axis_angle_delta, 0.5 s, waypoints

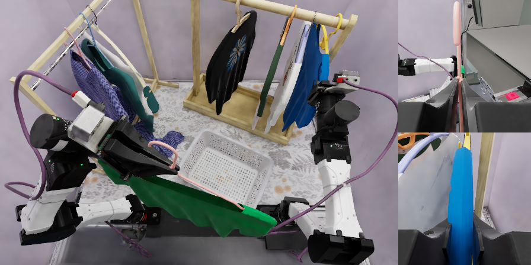R 343 -347 433, 97 -14 18, -15 -99 0, 18. L -30 87 607, -32 -89 31, -94 34 -1, 5. Camera -177 31 961, 52 2 -85, 2 -100 -1

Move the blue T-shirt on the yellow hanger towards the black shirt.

right position: -0.1 0.0 0.5; rotation: -0.11 -0.99 -0.02 1.4; gripper: 0.0
left position: 0.0 0.0 0.0; rotation: -0.01 -0.58 -0.82 0.1; gripper: 0.0
